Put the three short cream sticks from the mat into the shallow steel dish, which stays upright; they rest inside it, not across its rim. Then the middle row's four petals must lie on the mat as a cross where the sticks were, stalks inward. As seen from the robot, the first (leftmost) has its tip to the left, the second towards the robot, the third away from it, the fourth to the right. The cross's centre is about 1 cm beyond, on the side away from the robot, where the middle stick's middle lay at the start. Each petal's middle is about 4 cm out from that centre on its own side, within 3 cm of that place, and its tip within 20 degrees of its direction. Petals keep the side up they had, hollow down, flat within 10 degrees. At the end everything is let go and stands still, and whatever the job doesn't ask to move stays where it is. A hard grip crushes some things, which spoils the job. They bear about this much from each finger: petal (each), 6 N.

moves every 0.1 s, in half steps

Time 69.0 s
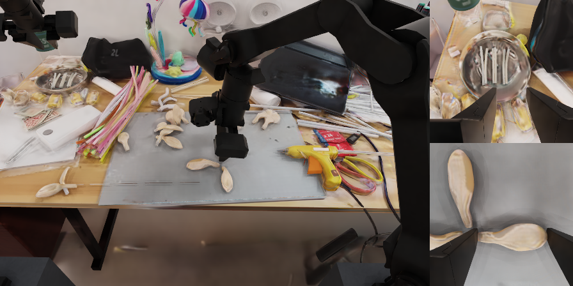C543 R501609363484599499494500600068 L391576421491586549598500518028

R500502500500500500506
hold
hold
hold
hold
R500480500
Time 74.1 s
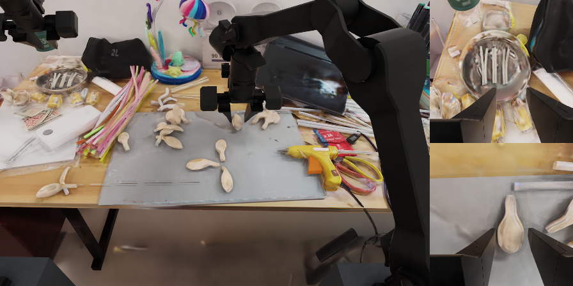C543 R512608388502598518600498503033 L391576421491586549598500518028

R500512498
R500504500500500500491
R500502500500500500491
hold
hold
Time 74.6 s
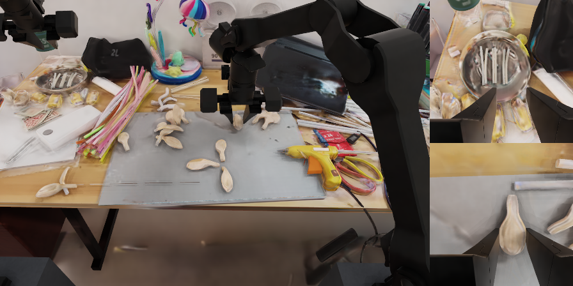C543 R512609388502598518600498503025 L391576421491586549598500518028

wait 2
R500488500
R500474500
R499454488
R501440474
R502462480499458492500
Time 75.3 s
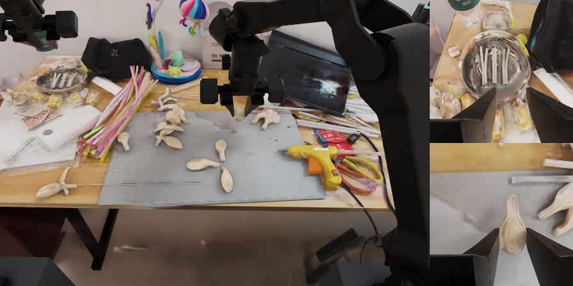C543 R512600385501598518600497506025 L391576421491586549598500518028

R501486494500418484500
R500500502500396478500
R498500500500396478500
R498500500500398478500
R500498500502398478500
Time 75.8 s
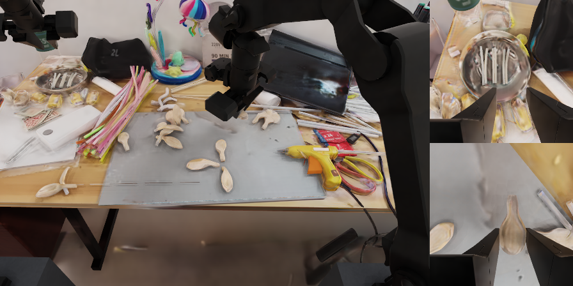C543 R512600385501599517558486580025 L391576421491586549598500518028

R500500500501438488500
R500500500500480496500
hold
hold
hold
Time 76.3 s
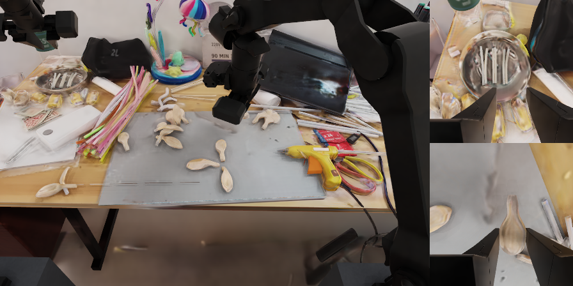C543 R512600385501598517543484589025 L391576421491586549598500518028

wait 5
R501500494498496500500
R501502476496486502500
R501506452491474505500
R502512430489466507500
R503512416489460509500
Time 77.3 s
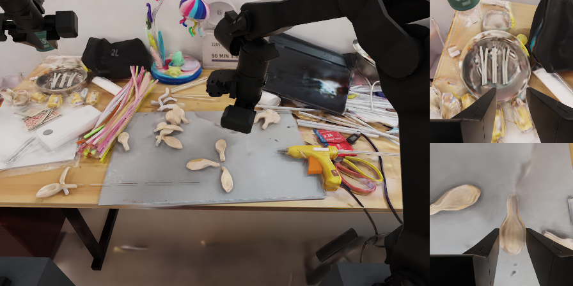C543 R513600375495599511526490596025 L391576421491586549598500518028

R504516406489456511500
R508516406491456511500
R509516415493462511500
R508514430495468510500
R505510454495480506500
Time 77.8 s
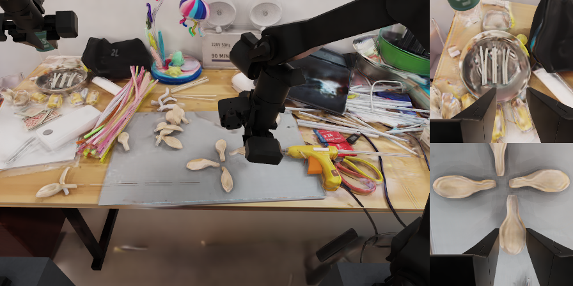C543 R515603355483599501495499600025 L391576421491586549598500518028

R502504480498492502500
hold
hold
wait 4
R500512500500498500500
R498524500500496500500
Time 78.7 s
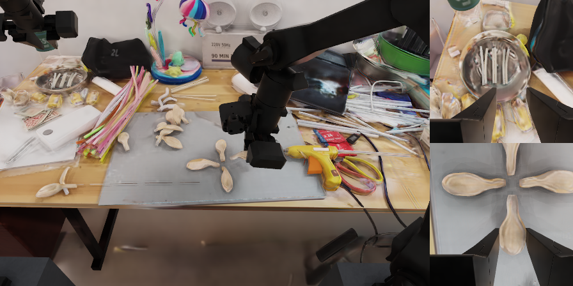C543 R515605353482598500493499600025 L391576421491586549598500518028

R500522500
R500518500
R500516500
R500512500
R500508500
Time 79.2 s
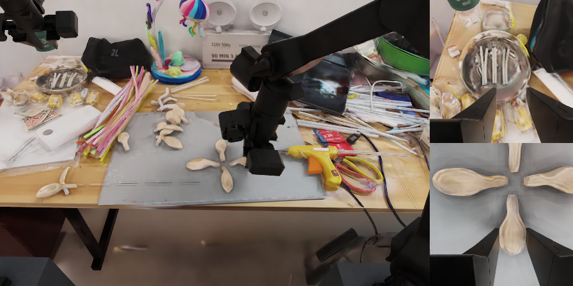C543 R515609353482598500492499600025 L391576421491586549598500518028

R500504500500498500508
R500502498500498500508
R500502500500500500505
R500500500
hold
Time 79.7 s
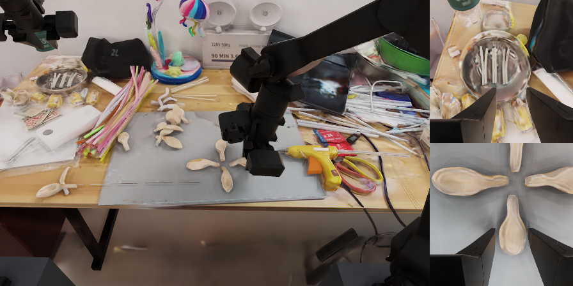C543 R515609353482598500491499600032 L391576421491586549598500518028

hold
R500480500
R500460500
R507440491
R517434476
R521430470
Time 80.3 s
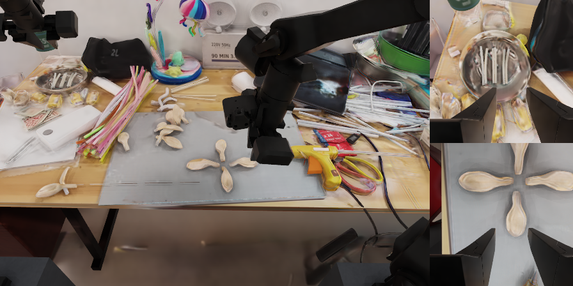C543 R516599351482598500491499600032 L391576421491586549598500518028

R523432470
R523430470
R521430470
R521432470500498500528
R521432470500500500528
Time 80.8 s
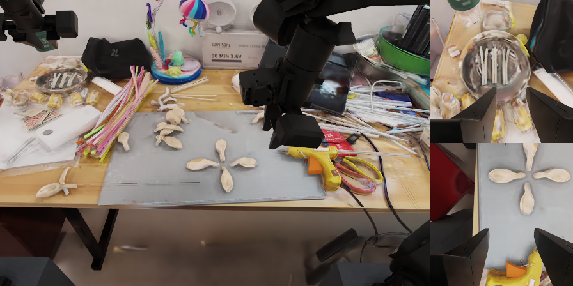C543 R522581344482598500491499600045 L391576421491586549598500518028

R512458481500500500515
R505484494
hold
hold
hold
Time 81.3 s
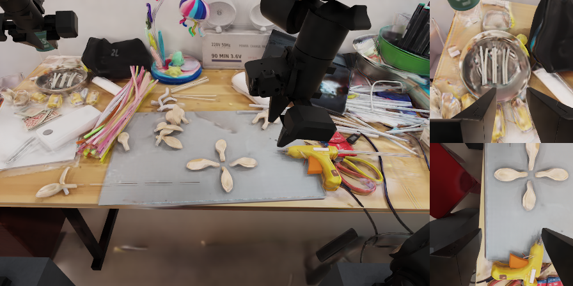C543 R523576341482598499491499600060 L391576421491586549598500518028

hold
hold
hold
hold
hold
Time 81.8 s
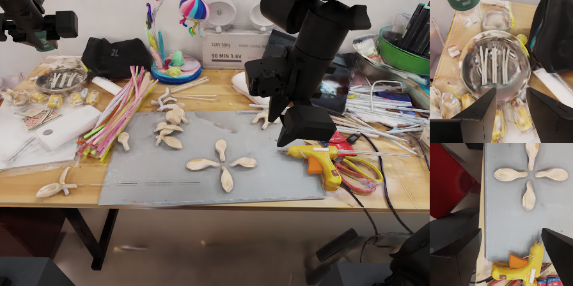C543 R523576342482598500491499600060 L391576421491586549598500518028

hold
hold
hold
hold
hold
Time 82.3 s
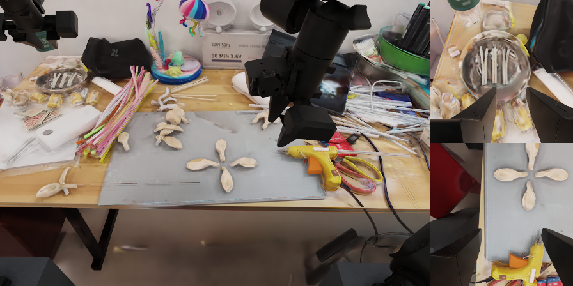C543 R523576342482598500491499600060 L391576421491586549598500518028

done
